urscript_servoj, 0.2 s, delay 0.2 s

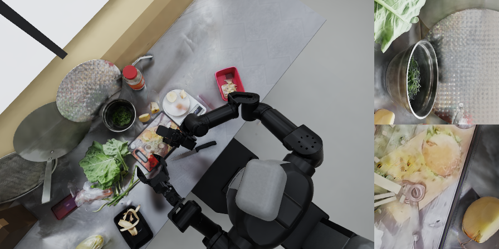R joints -55 -17 68 -91 -108 38 -72, 491 54 40, 48 13 -87, 26 -97 -1, 31. L joints 20 7 5 -140 7 40 -7, 483 217 144, 95 -16 -26, -17 -99 0, 92. Camera 341 45 1191, 8 -10 -99, -77 -63 0
servoj([-0.9604, -0.2937, 1.1818, -1.5961, -1.8859, 0.6694, -1.2599]) # right
rq_move(170) # right
servoj([0.3487, 0.1186, 0.0813, -2.4359, 0.1260, 0.7007, -0.1277]) # left
rq_move(0) # left

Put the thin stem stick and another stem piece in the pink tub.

servoj([-1.0101, -0.3364, 1.2004, -1.5744, -1.8655, 0.7764, -1.1213]) # right
rq_move(192) # right
